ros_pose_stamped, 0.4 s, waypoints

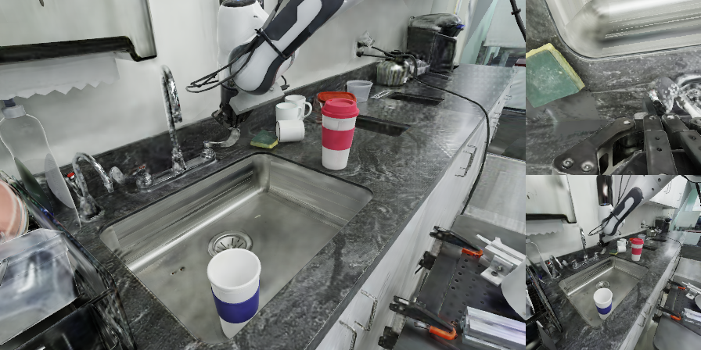R 744 19 92, 32 -18 -93, 23 97 -11, 0. Camera 151 578 405, 57 -66 -49, -76 -65 -2
pose: {position: {x: 0.7442, y: 0.0189, z: 0.0916}, orientation: {x: 0.106, y: 0.977, z: -0.073, w: 0.171}}
gripper: {position: 0.0002}

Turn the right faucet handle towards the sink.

pose: {position: {x: 0.7234, y: 0.0368, z: 0.0948}, orientation: {x: 0.108, y: 0.977, z: -0.070, w: 0.167}}
gripper: {position: 0.0004}
